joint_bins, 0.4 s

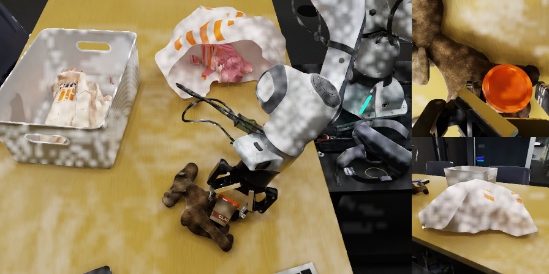R joints 28 23 20 -117 -61 156 22, 465 492 47, 46 15 -87, -86 29 -41, 71. Camera 510 928 764, 0 -67 -74, -100 0 0

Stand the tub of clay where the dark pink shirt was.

128 128 128 128 128 128 128 206
